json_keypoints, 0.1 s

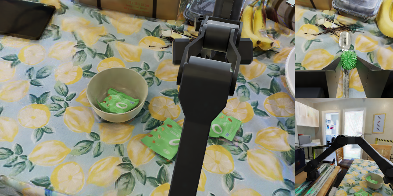R 576 -45 63, 57 9 -82, 16 -99 0, 24. Camera -202 4 860, 62 8 -78, 14 -99 0
{"arm": {"points": [508.0, -55.8, 160.6, 572.9, -22.7, 62.8, 579.8, -66.5, 62.6]}}

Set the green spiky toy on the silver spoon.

{"arm": {"points": [508.1, -55.8, 160.6, 573.4, -25.4, 62.7, 579.4, -63.8, 62.5]}}
